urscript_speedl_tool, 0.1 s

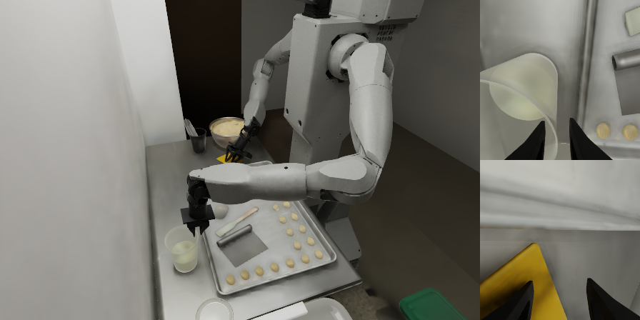R -57 855 1198, -55 76 -35, -65 -65 -40, 45. L -146 745 625, -9 99 -3, 95 10 31, 21. Camera 883, 0 58 82, 100 0 0

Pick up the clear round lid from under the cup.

speedl(in_tool([0.003, -0.004, -0.002, 0.00, 0.00, 0.00]), a=5) # right
rq_move(127) # right
speedl(in_tool([-0.108, 0.030, -0.025, 0.00, 0.00, 0.00]), a=5) # left
rq_move(194) # left
